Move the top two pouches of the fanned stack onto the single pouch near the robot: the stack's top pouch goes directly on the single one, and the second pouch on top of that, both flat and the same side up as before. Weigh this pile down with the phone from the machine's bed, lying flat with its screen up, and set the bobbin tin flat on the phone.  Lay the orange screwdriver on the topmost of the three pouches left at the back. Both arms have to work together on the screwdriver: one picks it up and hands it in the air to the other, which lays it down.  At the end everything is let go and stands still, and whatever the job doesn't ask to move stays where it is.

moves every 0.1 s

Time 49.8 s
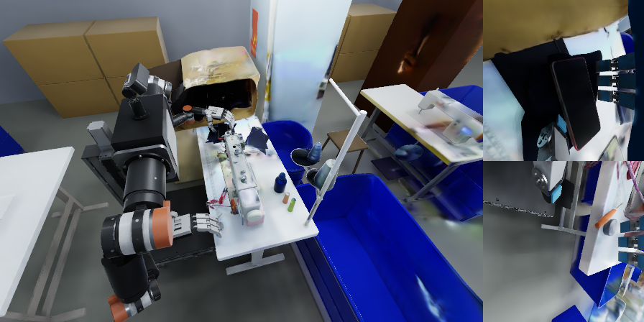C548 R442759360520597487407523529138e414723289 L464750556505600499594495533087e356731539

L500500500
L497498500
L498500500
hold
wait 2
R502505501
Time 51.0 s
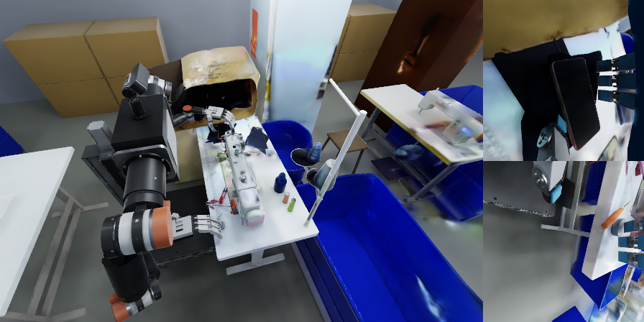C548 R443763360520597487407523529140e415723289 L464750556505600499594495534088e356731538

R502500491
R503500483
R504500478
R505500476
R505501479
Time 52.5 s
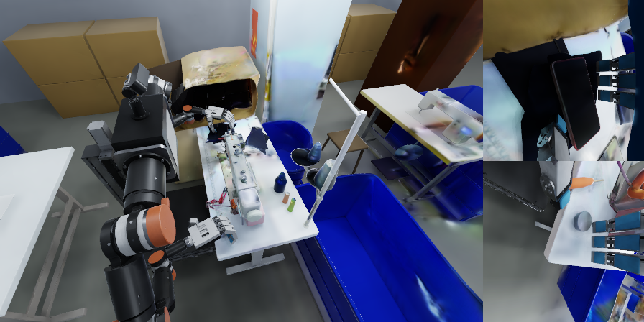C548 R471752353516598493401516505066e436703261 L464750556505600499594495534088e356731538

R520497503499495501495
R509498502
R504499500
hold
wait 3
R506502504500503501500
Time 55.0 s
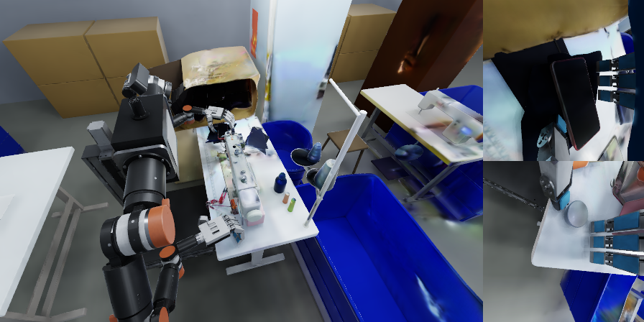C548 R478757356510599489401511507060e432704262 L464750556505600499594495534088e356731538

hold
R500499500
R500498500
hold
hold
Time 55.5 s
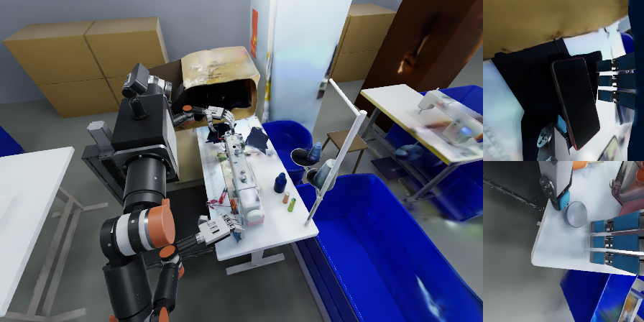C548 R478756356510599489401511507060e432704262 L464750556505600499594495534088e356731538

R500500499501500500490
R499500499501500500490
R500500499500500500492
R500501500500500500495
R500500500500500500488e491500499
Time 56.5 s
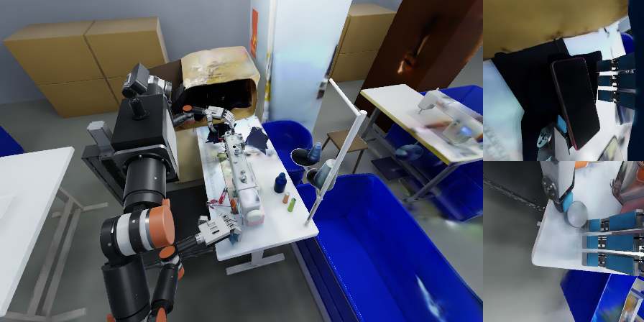C548 R478756356510599490401510507034e430704262 L464750556505600499594495534088e356731538

hold
R500500500500500500490
R500500500500500500490
hold
hold
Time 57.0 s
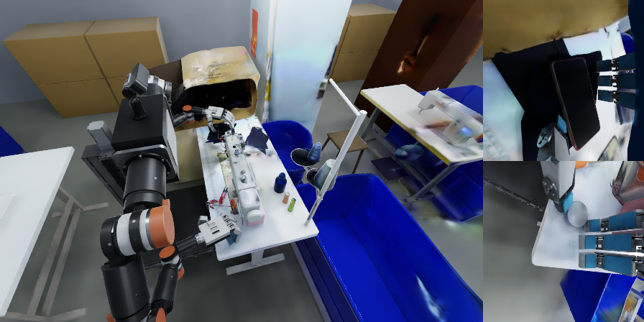C548 R478757356510599489401510507025e430704262 L464750556505600499594495534088e356731538

hold
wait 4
R499494500501500498500
R498488500502500496500
R498488499502500496500
R498489499502500497500
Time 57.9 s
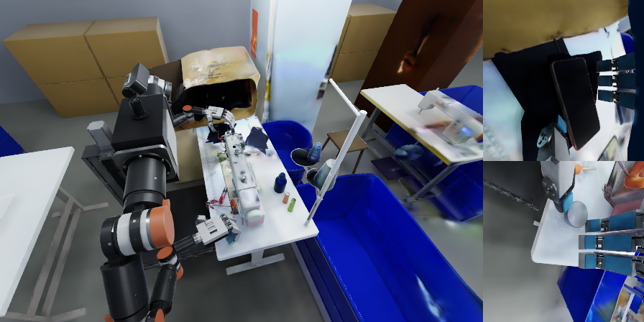C548 R477752356515599492401515507025e429704261 L464750556505600499594495534088e356731538

R499494500e491498498
Re492499499
hold
hold
hold
R497499509501499499500
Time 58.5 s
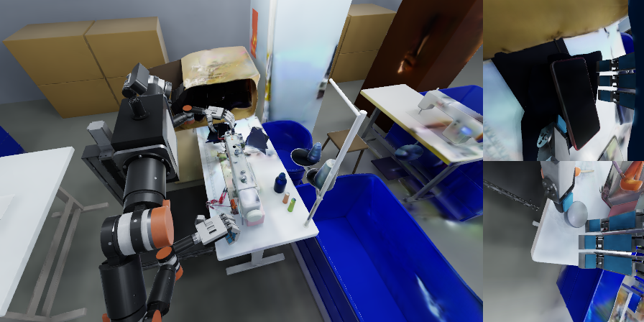C548 R477751356515599493402516507025e427703261 L464750556505600499594495534088e356731538

R494497519502498498500
R489493536503497497500
R484490548503496497500
R480490554503494498500e484528536
R478491555503494499500e482526538
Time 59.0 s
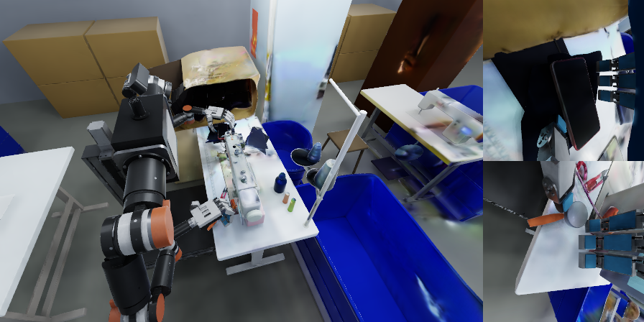C548 R470748376521598498402521500025e424715274 L464750556505600499594495534088e356731538

R479493554501494500500
R479495556501493500500
R482499557500493501500
R485502557499493502500
R488503558499493502500
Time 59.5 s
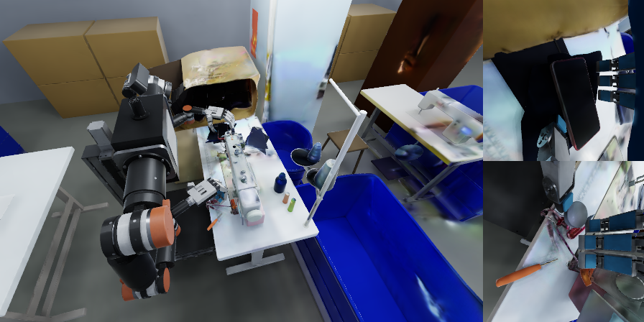C548 R460747409519598499403519487025e421726300 L464750556505600499594495534088e356731538

R491505559498493502500e499509550
R494505559498493503500
R496506558497493503500
R497505554497493502500
R497504550497494503500
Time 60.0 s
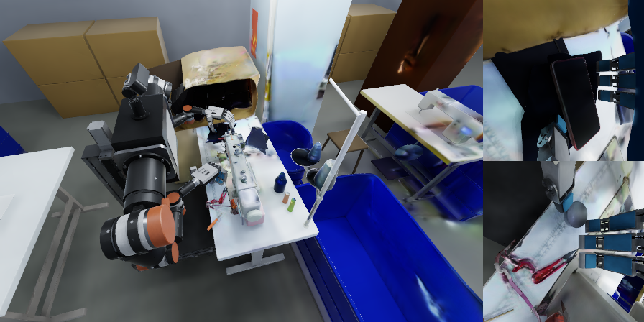C548 R457752439514599496405513473025e423728324 L464750556505600499594495534088e356731538

R498506535498496502500
R499506523499497501500
R500510511e513498510
R500511503e513499503
R501507500499500499520
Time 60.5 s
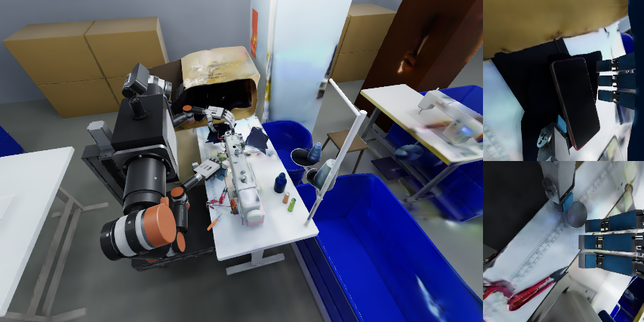C548 R456756447513599494405511469029e428727333 L464750556505600499594495534088e356731538

R500502500499500500520
R499500500500500500516
R500500499500500500510
R500500499500500500517
R499500499500500500513e507500499
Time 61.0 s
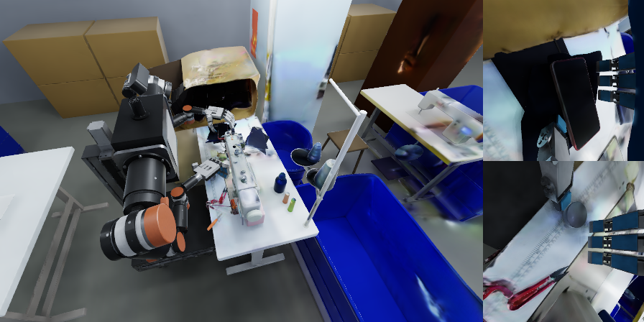C548 R456756447513599494405511469053e428727333 L464750556505600499594495534088e356731538

R499500499500500500506e507500499
hold
hold
hold
hold
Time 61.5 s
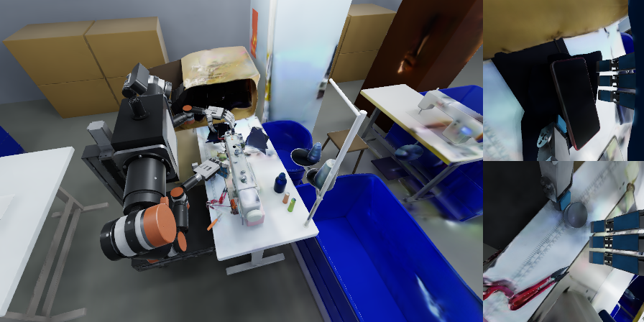C548 R456756447513599494405511469058e429727333 L464750556505600499594495534088e356731538

hold
hold
hold
R499490499 L500492500500501496500
R497481497 L500483500499501492500
R500481481502506500500 L498486482499508494500
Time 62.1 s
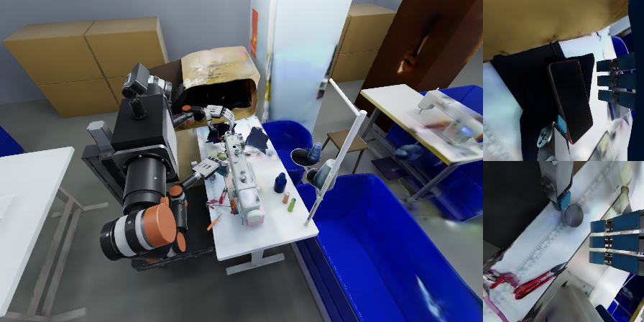C548 R456752446514599494406511469058e428727333 L464746556511599499594490533088e356731537

R504484465504513500500 L497491464500517497500
R504490452503517501496 L493497455501522500500
R504493445502518501500 L490502450502524502500e510501511
R503497444502518501495e481500474 L485505451502525502500e511501509
R503499443501518502500e483499475 L481506453502525502500
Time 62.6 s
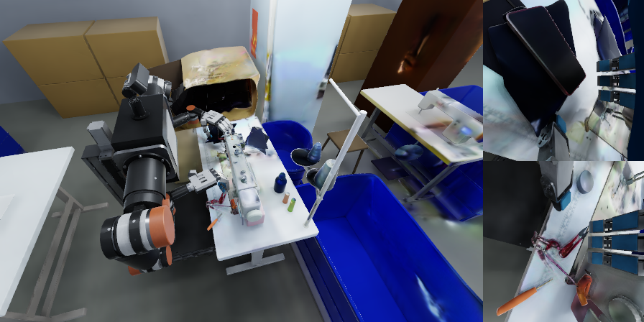C548 R459746418511599495401511504053e416728319 L458746529510599495599490487088e360731544

R503500444501518502500 L475508455502524503496
R504501443501518502500 L471509457502524503500
R504502443500517502494 L469509457502524503500
R504504443500517502494 L469509456502524503500
R504506444500517502500 L477507451501522502496
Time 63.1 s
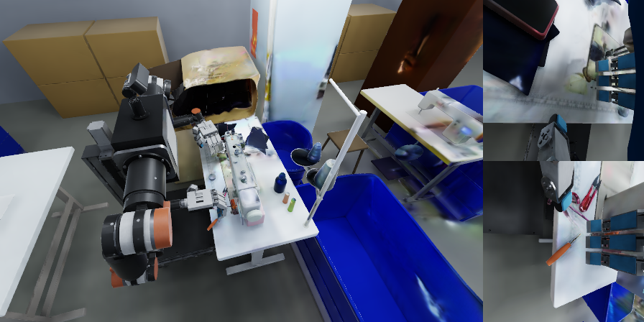C548 R461746390506600494406508534044e407726307 L443750507502600496585496448084e362730549

R504507445500516502500 L485505446501520500495e520503482
R503508452500514502496 L497501442500514499500e521504471
R502508459500512502500 L508496441500508498500
R501506472500508501500 L516493442500502496493
R501504483499505501500 L521490444499498495493
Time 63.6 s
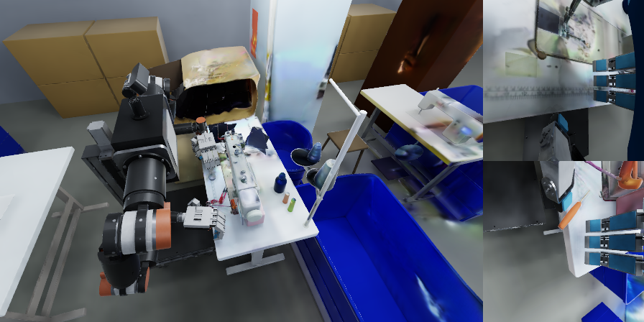C548 R462750367502600494417505555041e402722298 L443751477504600498573495431074e372731535

R500502492 L523491444499493495496
R500501498e493497498 L524492445501490494500
Re493497498 L522493454502489495494
L521494462502488496500
L512504478501493498500e496498496
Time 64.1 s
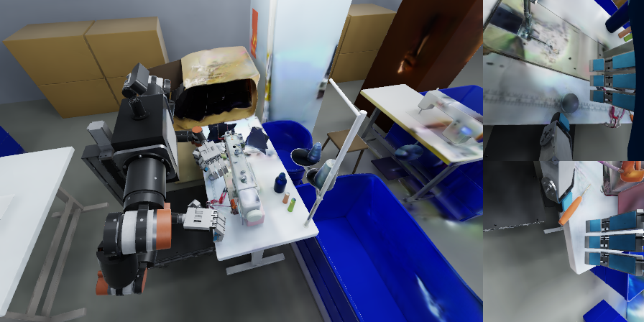C548 R462750364501600493418505557041e400722297 L456748450515599502584489447061e370727513

L503512491e500504516
L500509499
hold
hold
hold
L502506502
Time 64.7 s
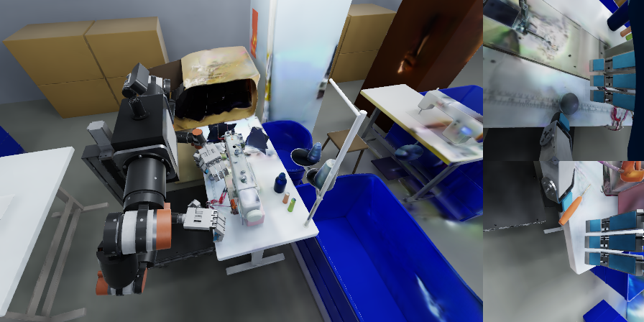C548 R462750364501600493418505557041e400722297 L456751449515599503584489447062e370728517

L504511504
L502513503
L500513501e500502512
L499508500500499501490e501503514
L499503500500500500490
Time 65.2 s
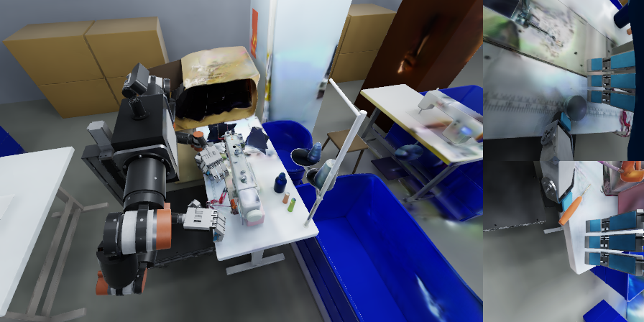C548 R462750364501600493418505557041e400722297 L457756450514599503584489447050e371729520

L500501500500500500496
L500501500500500500494
L500500500500500500489
L500500500500500500492e502501506
Le502501506
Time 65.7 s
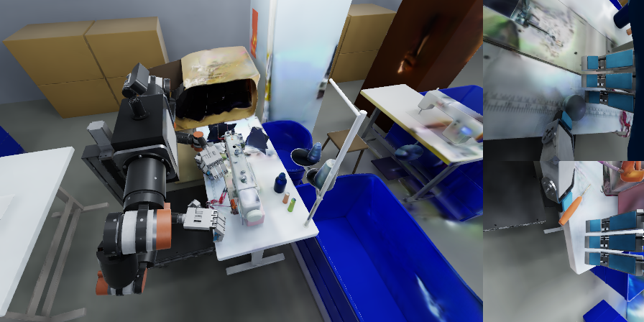C548 R462750364501600493418505557041e400722297 L457756450515599502584489447033e371729521

hold
hold
hold
hold
L500500500500500500492
L500500500500500500492
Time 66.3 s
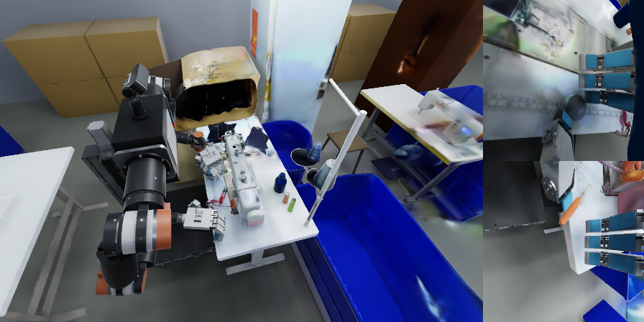C548 R462750364501600493418505557041e400722297 L457756450515599503584489447026e371729522

L500494500500500500505
L500487500
L500487500e505501509
L501489500e505501511
L500494500
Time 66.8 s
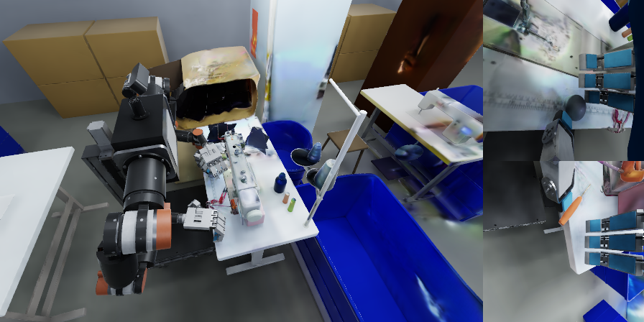C548 R462750364501600493418505557041e400722297 L457751450514599502584489447025e372729525

hold
hold
hold
L494500508500502502500
L488501516499505503500
L479502531498507505500
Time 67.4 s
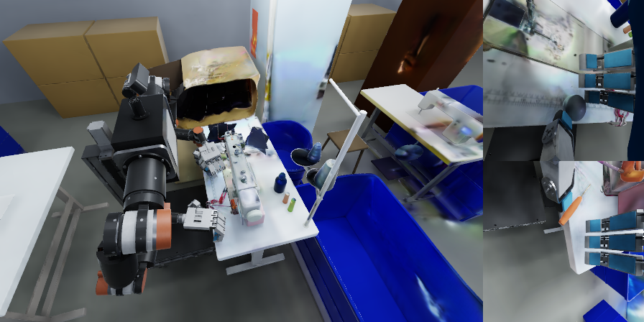C548 R462750364501600493418505557041e400722297 L454751453512599501582490444025e373730529

L471502543498509507500
L471503551499508507500
L474503554499506507500
L482503557499502506500
L489502559499499505500
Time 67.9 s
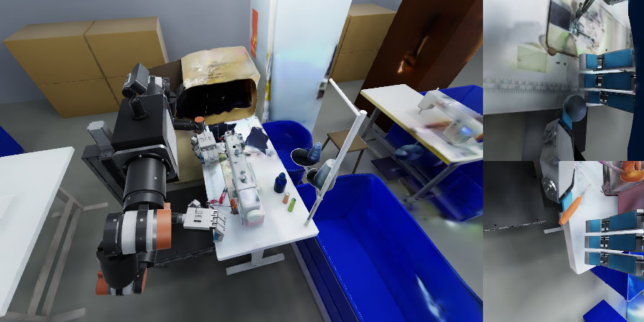C548 R462750364501600493418505557041e400722297 L441752480499600496576498435025e369729552

L500499559499495503500
L510496559500492501500
L519493556501489500500
L526490553502487499500
L531488550502485497500
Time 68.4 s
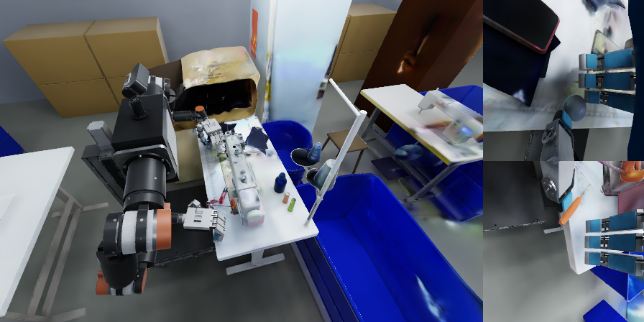C548 R462750364501600493418505557041e400722297 L450748513498600496587499451025e366725567

L534488548503483496500e501500504
L533489548503481496500e499502498
L532490548503480496500
L526494548504478496500
L522497548505476495500
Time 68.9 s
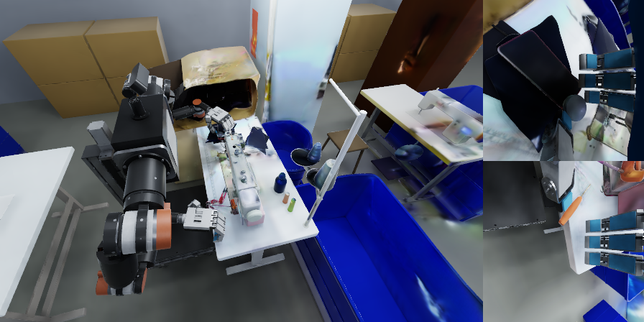C548 R462750364501600493418505557041e400722297 L465743537506600502598495483025e364725567

L512500543504477496500
L503501538504479497500
L499504527503485498500e489507475
L498506517502490499500e494507475
L499508509500494499500
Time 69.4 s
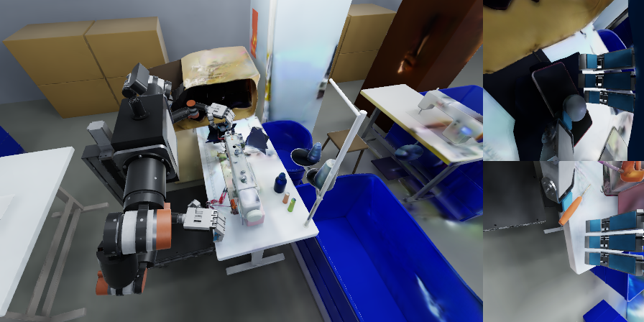C548 R462750364501600493418505557041e400722297 L469744554509599512598489516025e357728556

L499512502
L500508499500500500520
L500502499500500500520
L499500500500500500516
L499499501500500500511
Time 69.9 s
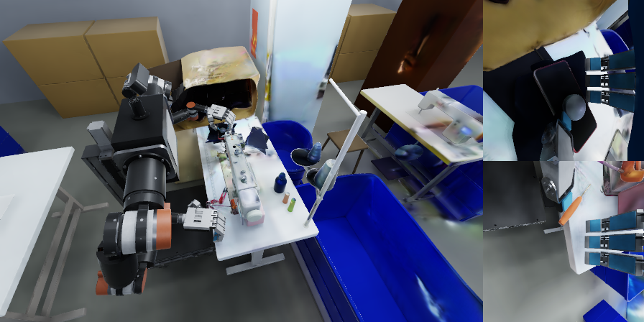C548 R462750364501600493418505557041e400722297 L468747555509599512598489517046e357729553

L499499501500500500517
L499500500500500500513
L499500500500500500506e503502495
Le504502495
hold
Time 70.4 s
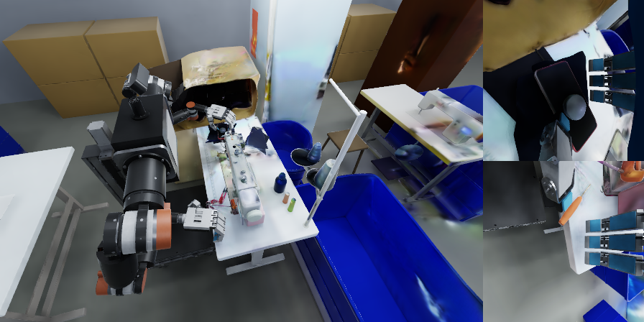C548 R462750364501600493418505557041e400722297 L468747555509599512598489517059e357729552

hold
hold
hold
hold
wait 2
R500506500500499500492
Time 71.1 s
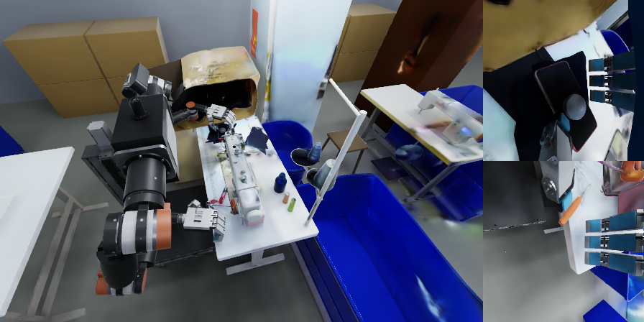C548 R462751364501600493418505557038e400722297 L468747555509599512598489517059e357729552

R500513500500498500492
R500515499
R500515499
R500509500500500500494
R501504500500500500494
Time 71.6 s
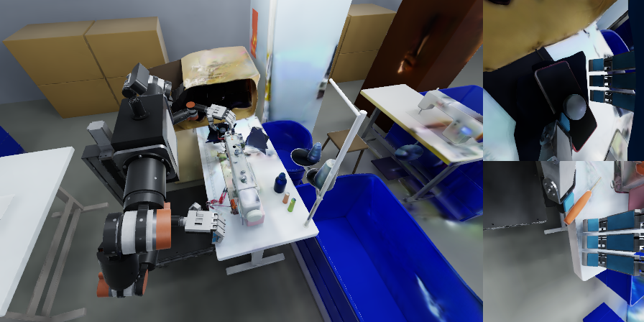C548 R462757365501600493417505556028e401722296 L468747555509599512598489517059e357729552

R500503500500500500491
R500503500500500500494
R500502500500500500492
R500501500500500500495
R500501500500500500493
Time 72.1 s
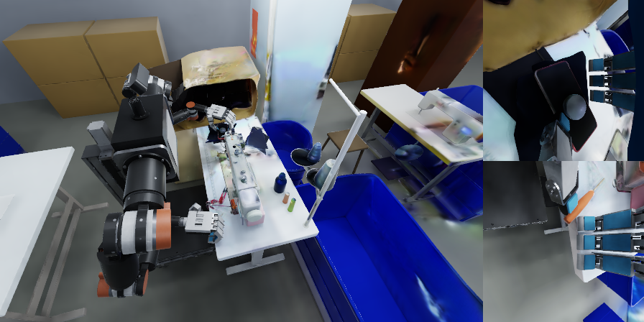C548 R462758365501600493417505556010e401722296 L468747555509599512598489517059e357729552

R500501499500500500495
R500501499500500500493
hold
hold
hold
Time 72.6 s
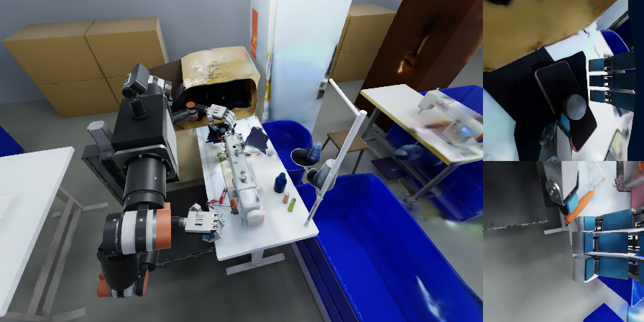C548 R462758364501600494417505556000e401722296 L468747555509599512598489517059e357729552

hold
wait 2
R501494501
R502489501
R502488501
R501490501
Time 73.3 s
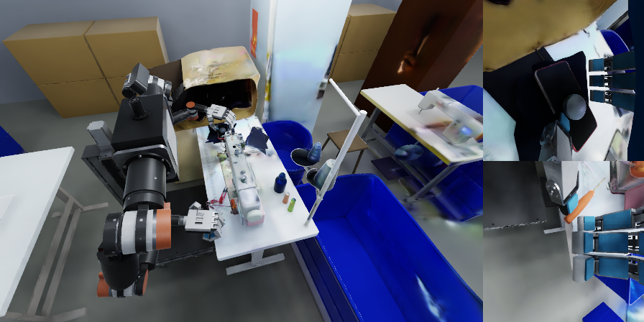C548 R463754365501600493417505556000e401722296 L468747555509599512598489517059e357729552

R501495501
hold
hold
hold
R498495507504500500500 L500493500499500497500
R496491514508500500500 L499485500498500493500
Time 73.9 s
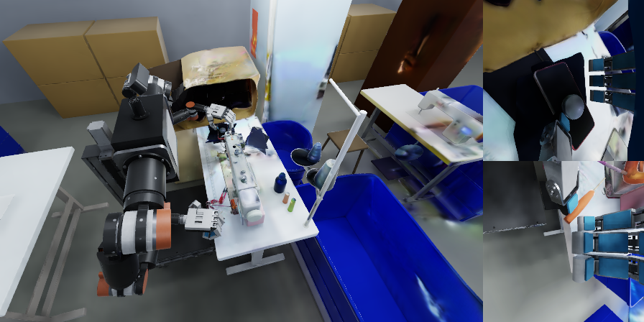C548 R463752367501600498417502556000e401722297 L468745555513599511597485517059e358730552

R494486529513498500500 L500480485497507492500
R493482542517497500500 L503479470497513492500
R494482550519497501500 L502483460499518492500e516503499
R494483554519497501500 L499487453499522492500e519502500
R495482555519497501500 L492489454499523492496
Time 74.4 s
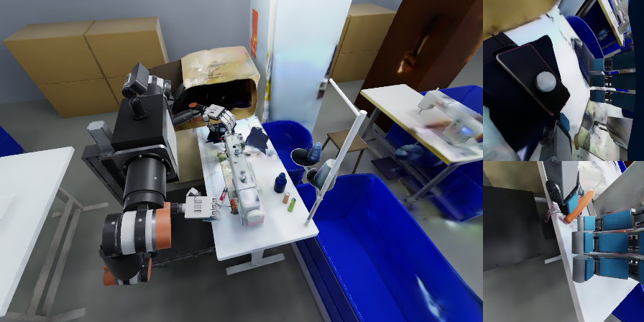C548 R460744389500596527415486550000e401724307 L468736538528596502596472492060e363730551

R495482555519496502500 L484491456499523492500
R495481555518496503500 L478492457499522492500
R495480554517496503500 L474492457499521492500
R496481546515497503500 L471493457499521492500e505501492
R497482538512498503500 L471493457499520492500e506502489
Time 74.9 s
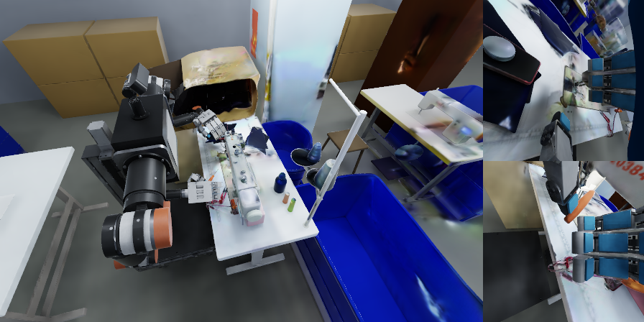C548 R457733419492580559413465535000e403725323 L453731512541590484576457452056e366730551

R498486526508498502500 L474493454498518491496
R498490516505499501500 L475493451498518491495
R499496507 L484492448499515491500
R500499502 L492491445499512491500
Re508502501 L501488445499509492500
